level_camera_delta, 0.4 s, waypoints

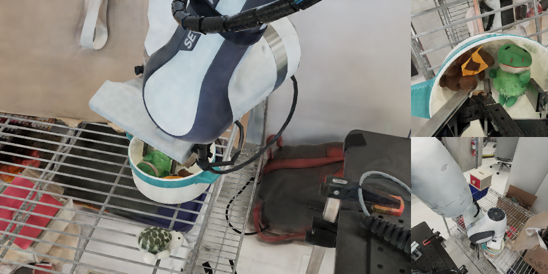R -65 569 554, -17 98 11, -85 -20 49, 46. Camera 594, 0 69 73, 100 0 0

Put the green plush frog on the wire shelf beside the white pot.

R497502499498498501496
